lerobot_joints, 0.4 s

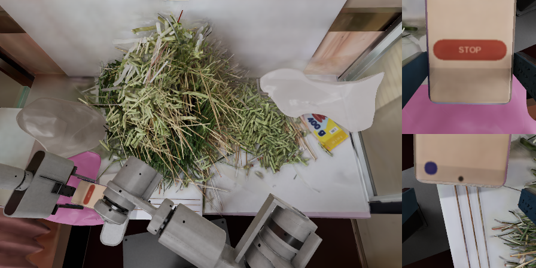R joints -48 107 43 -59 25 83 -20, 398 46 106, 12 26 -96, 94 -35 3, 94. L joints -134 -84 152 -72 -56 83 61, 451 180 112, -13 -26 -96, -91 41 1, 76. Torso joints 283. Base. Camera 331 -198 776, 35 -3 -94, -17 -99 -3
{"right_j1.pos": -47.7, "right_j2.pos": 107.0, "right_j3.pos": 42.6, "right_j4.pos": -59.0, "right_j5.pos": 24.9, "right_j6.pos": 83.1, "right_j7.pos": -19.8, "right_grip.pos": 100, "left_j1.pos": -134.1, "left_j2.pos": -83.7, "left_j3.pos": 152.4, "left_j4.pos": -71.7, "left_j5.pos": -55.9, "left_j6.pos": 83.1, "left_j7.pos": 61.4, "left_grip.pos": 81, "t1.pos": 283.1, "forward.pos": 0.0, "left.pos": 0.0, "turn_left.pos": 0.0}

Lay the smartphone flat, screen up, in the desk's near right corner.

{"right_j1.pos": -46.7, "right_j2.pos": 106.8, "right_j3.pos": 41.9, "right_j4.pos": -61.0, "right_j5.pos": 28.3, "right_j6.pos": 77.0, "right_j7.pos": -14.0, "right_grip.pos": 100, "left_j1.pos": -134.1, "left_j2.pos": -83.7, "left_j3.pos": 152.4, "left_j4.pos": -71.7, "left_j5.pos": -55.9, "left_j6.pos": 83.1, "left_j7.pos": 61.4, "left_grip.pos": 68, "t1.pos": 283.1, "forward.pos": 0.0, "left.pos": 0.0, "turn_left.pos": 0.0}
